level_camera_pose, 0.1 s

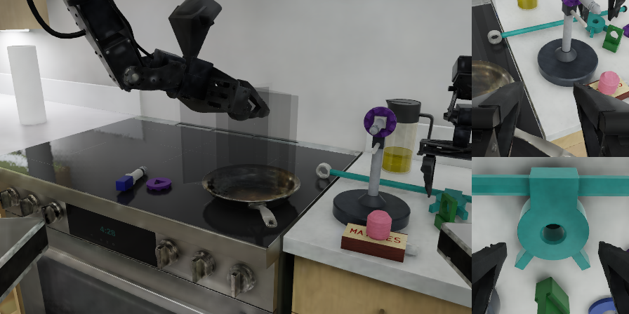R 442 356 786, -1 100 -2, 86 -1 -50, 75. L 28 141 637, 76 31 57, 60 0 -80, 41. Camera 397, 0 33 94, 100 0 0
R611589446499600498586499450075 L507535409576531557560500420041

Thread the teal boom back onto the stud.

R612587448500600499586500450076 L507535409576531557560500420040
